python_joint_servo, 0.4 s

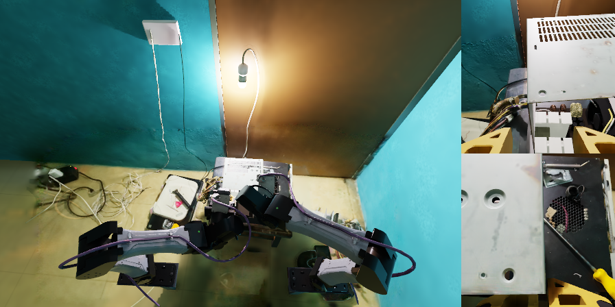R joints 58 81 64 -50 36 51, 248 -101 184, 67 -5 -74, -3 -100 4, 1. L joints -73 80 45 -5 -61 -38, 235 41 197, 94 -9 -32, -9 -100 2, 33. Camera -112 8 999, 55 1 -83, 3 -100 1
right.servo_j([1.008, 1.405, 1.109, -0.873, 0.633, 0.892])
right.gripper.move(0.001)
left.servo_j([-1.266, 1.402, 0.786, -0.096, -1.065, -0.667])
left.gripper.move(0.033)

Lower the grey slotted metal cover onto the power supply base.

right.servo_j([0.879, 1.226, 0.939, -0.654, 0.486, 0.595])
right.gripper.move(0.000)
left.servo_j([-1.124, 0.981, 0.554, -0.111, -0.723, -0.322])
left.gripper.move(0.034)
